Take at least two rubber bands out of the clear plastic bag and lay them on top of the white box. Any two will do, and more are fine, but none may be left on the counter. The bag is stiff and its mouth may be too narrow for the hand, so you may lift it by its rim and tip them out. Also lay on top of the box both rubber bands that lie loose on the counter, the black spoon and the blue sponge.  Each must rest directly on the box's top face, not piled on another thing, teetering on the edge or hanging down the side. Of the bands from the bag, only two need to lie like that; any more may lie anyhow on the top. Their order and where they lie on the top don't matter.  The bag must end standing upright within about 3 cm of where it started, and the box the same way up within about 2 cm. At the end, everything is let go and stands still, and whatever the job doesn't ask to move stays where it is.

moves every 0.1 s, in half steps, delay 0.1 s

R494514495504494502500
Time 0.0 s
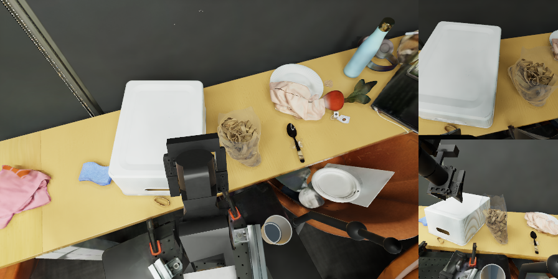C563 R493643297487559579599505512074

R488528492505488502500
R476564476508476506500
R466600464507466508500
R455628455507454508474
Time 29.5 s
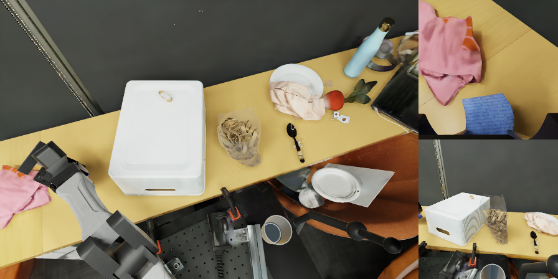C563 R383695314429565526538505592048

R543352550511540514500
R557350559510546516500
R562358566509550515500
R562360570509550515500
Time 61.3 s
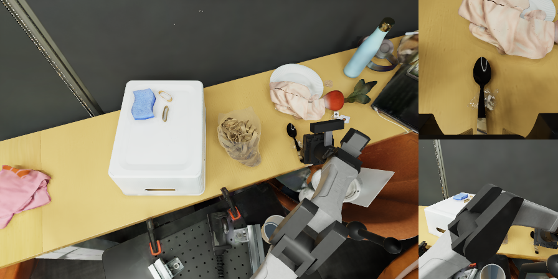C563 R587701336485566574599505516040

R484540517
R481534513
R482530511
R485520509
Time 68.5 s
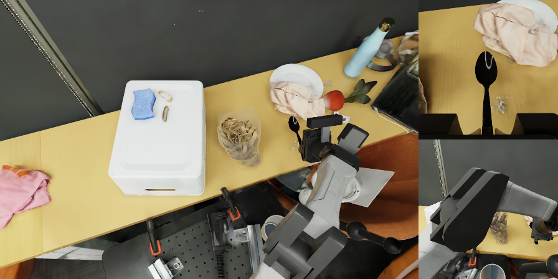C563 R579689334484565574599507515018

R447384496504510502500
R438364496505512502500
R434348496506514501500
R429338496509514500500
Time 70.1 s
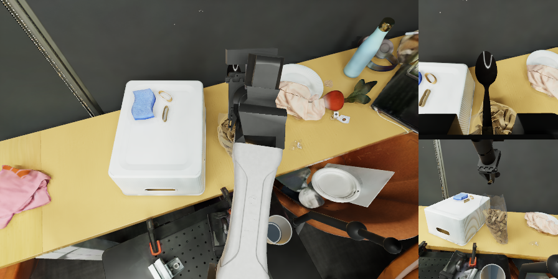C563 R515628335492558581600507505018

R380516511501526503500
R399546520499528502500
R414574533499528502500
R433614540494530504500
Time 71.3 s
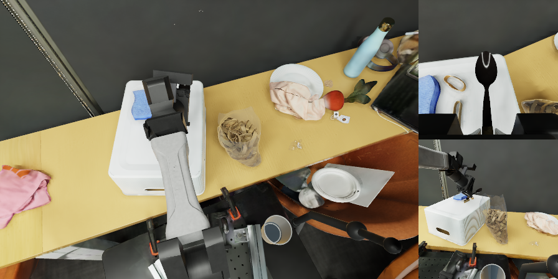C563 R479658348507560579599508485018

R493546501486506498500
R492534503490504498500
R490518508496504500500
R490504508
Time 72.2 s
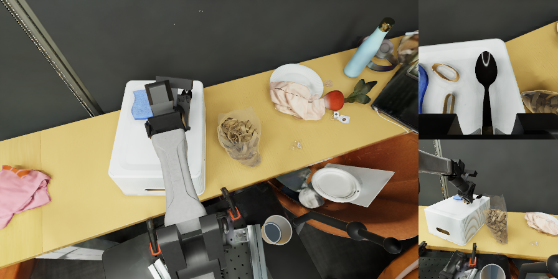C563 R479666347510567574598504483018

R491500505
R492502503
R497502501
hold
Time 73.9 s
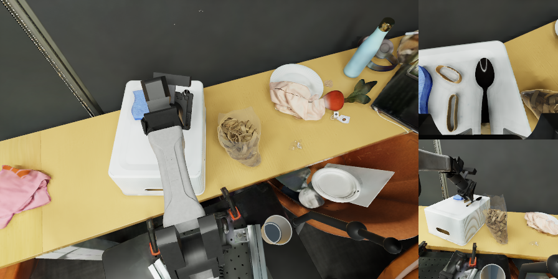C563 R478662346511567573598504482043

R495454498
R495468498
R495478498
R495488498
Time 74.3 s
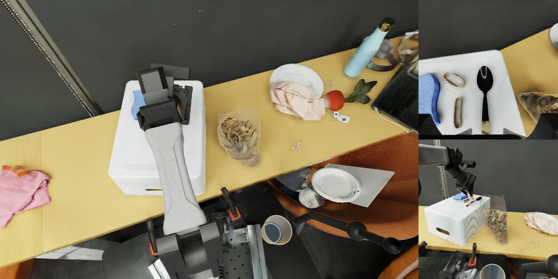C563 R478654346511566574598505482043

R495492498
R495496498
R495498498
R495500498
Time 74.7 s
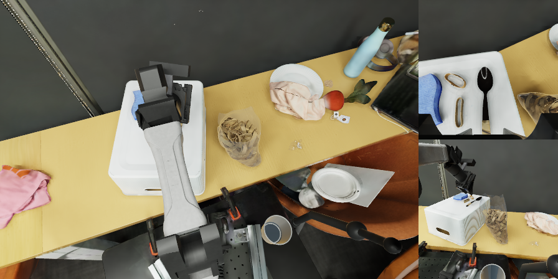C563 R478653346511566574598505482043

R495500498
R496500498
R496500498
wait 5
R510490498501498498500
R518478495503496497500
R539454492507492494500
R558430485512488492500
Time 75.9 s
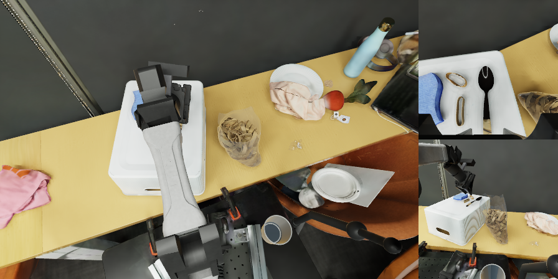C563 R477653345510567574598504482043

R582398476518482490500
R600370469523478488500
R610360467526474486500
R612372466526470486500
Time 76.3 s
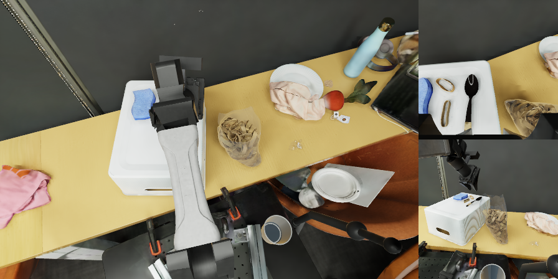C563 R490641344509561579599501487043

R620414469524468482500
R626448474522464481500
R620492478515464481500
R609516482513464482500
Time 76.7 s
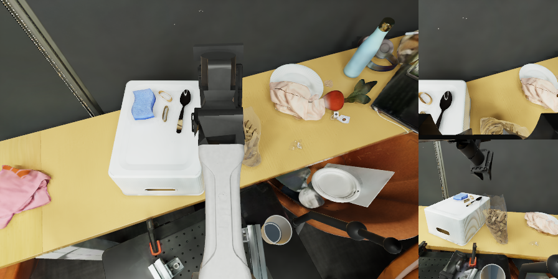C563 R513627343506547588600496495043

R579532486511466485500
R555534486510468487500
R533524485509472489500
R524512482510476492500
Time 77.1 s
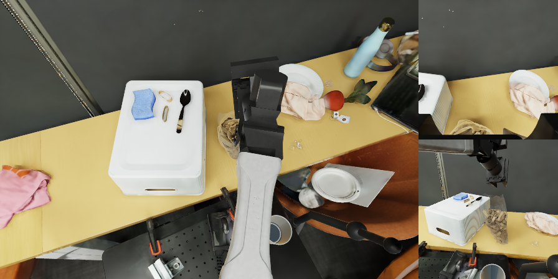C563 R530635344500543590599490505043

R516496483510480492500
R517492482510484492500
R513486482510488493500
R509486480507490494500
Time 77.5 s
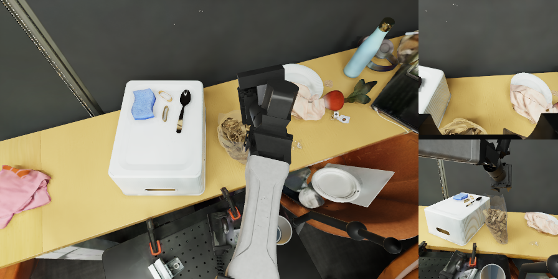C563 R533639345494541591599488512043

R505482480507492494500
R504478482509494495500
R502480481507494494500
R502478481506496496500
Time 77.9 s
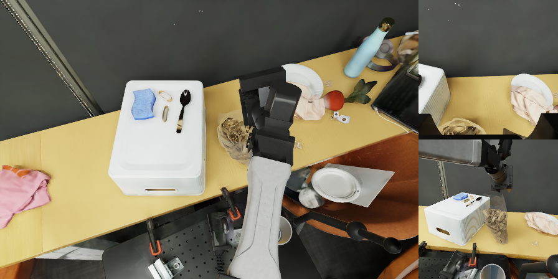C563 R534640345492541591598488514042

R502476481506496496500
R502476481506496496500
R503478484506496496500
R502486490
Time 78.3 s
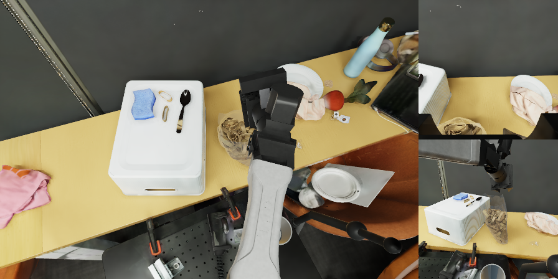C563 R534638344492539592598487514042

hold
R500508500
R499510502
R501506503
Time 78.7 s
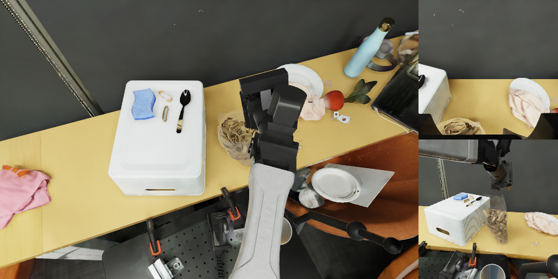C563 R534637343491538592598485516042

R501504503
R501504503
R501504503
R501504503
R501504503
R501504503
R503516508
R505528513
R506552516
R507576519493500501500
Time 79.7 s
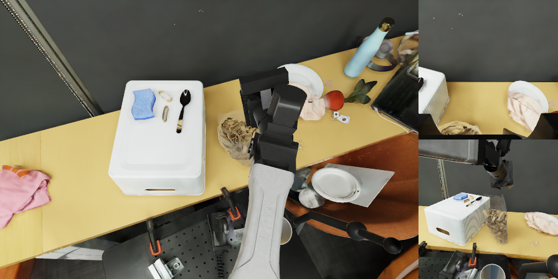C563 R534636344491535593598484515042

R508588517490500502500
R509588513489500504500
R511576509492500503500
R510566507495500502500
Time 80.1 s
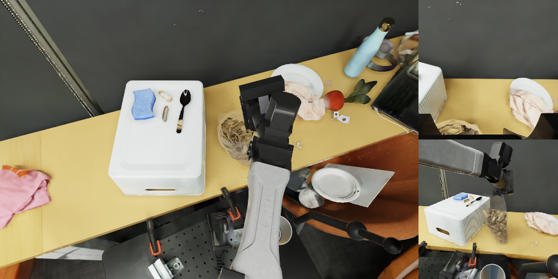C563 R536645347491536593598484515042

R506558505495498502500
R505554504492498503500
R503546503493498501500
R503540503495498502500
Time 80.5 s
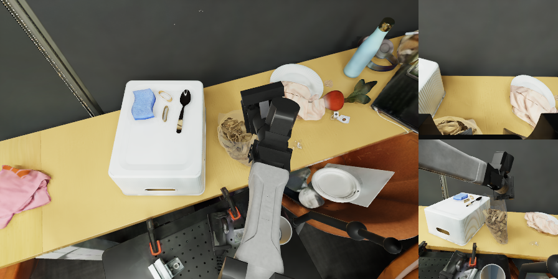C563 R537651347491536593598485515042

R501534503
R501530503493500501500
R502528501493500501500
R502528501495500502500
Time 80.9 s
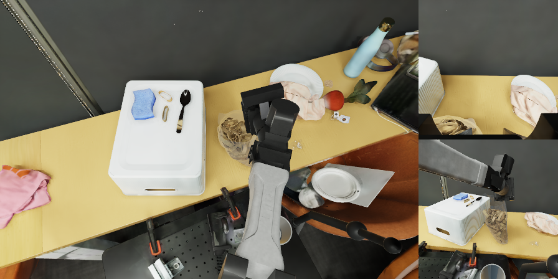C563 R537652348491536593598485515042

R502526501
R502526501493500501500
R500524500
R500516500
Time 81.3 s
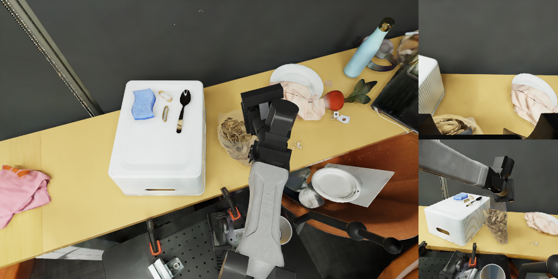C563 R537654348491537592598485516042

R501504498
hold
R500500500500500500460
R500498500500500500460
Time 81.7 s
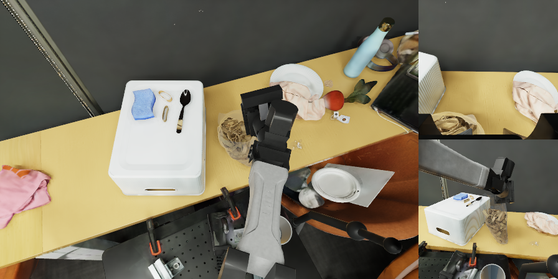C563 R537655348491538592598486516035

R500498500500500500473
R502498501500500500492
R502498501502500501492
R502498501502500501492
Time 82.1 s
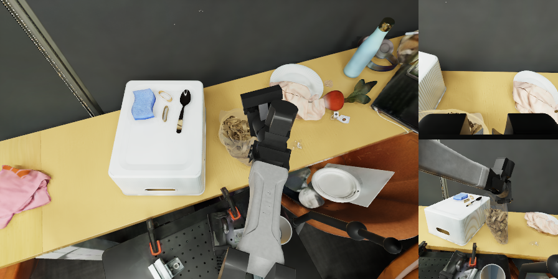C563 R537655348490538592598486516009

R498484499
R496472500
R494458499
R491442500
R491434505507502499492
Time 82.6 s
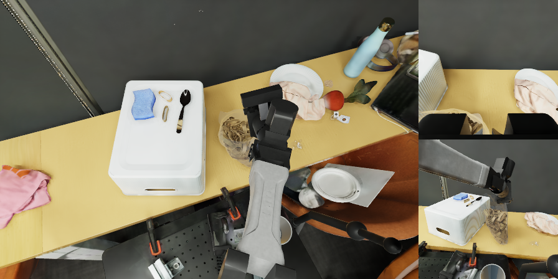C563 R536656346490541590598487517009

R491426509511502496492
R495422511513502495492
R494420513515500496492
R491422516517500497492
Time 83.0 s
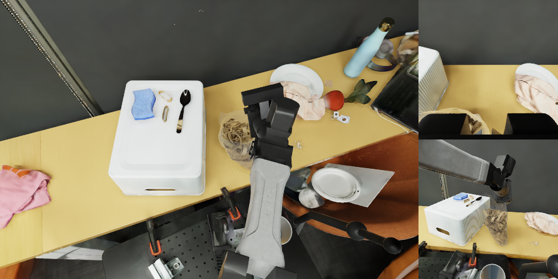C563 R537655345491545589598489516009

R491424516520498496492
R491428516520498496492
R491428516517498497492
R491430516517498497492
R491428516517498497492
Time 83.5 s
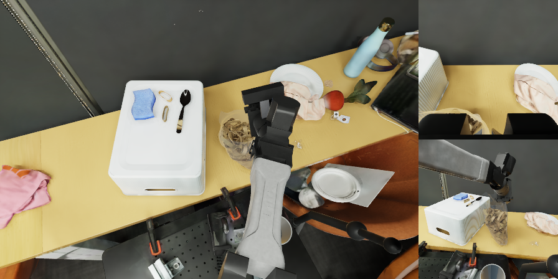C563 R537654345491545589598488516009

R490438513517498497492
R490452507512498497492
R494466499507500499492
R497470497506500501492
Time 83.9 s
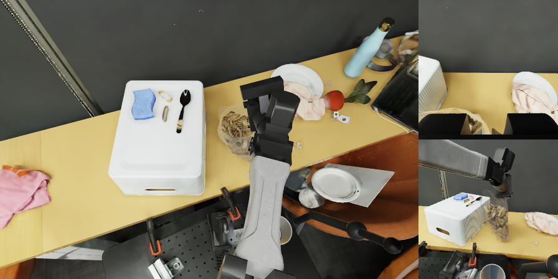C563 R536650348491541591598486516009

R500472496
R500480496
R501488498
hold
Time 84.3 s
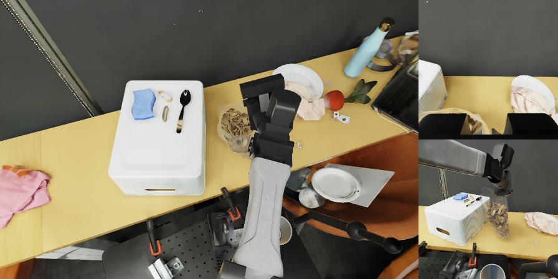C563 R536646347491538592598485516009

R502506501
R500508500
R500508500
R502508501
R500508500
R500508500
R500508500
R500508500
R500508500
R500508500
